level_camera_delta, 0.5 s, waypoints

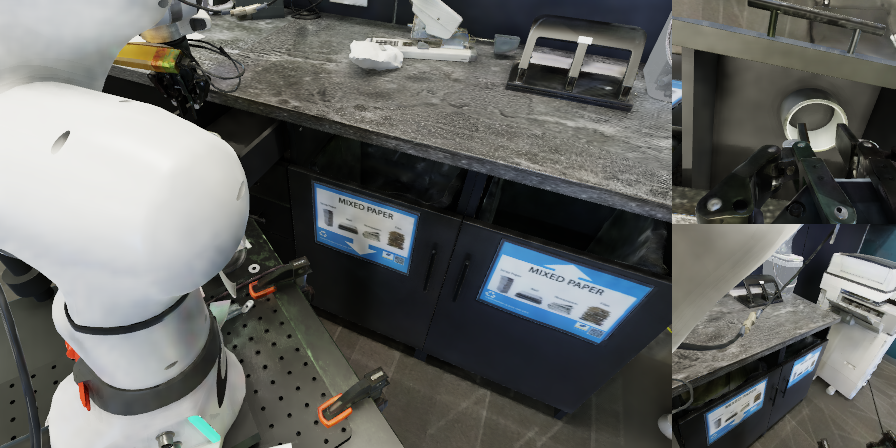R -325 438 802, 1 100 7, -97 -1 26, 29. Camera 436, 0 70 71, 100 0 0

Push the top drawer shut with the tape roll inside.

R438545375480506505499
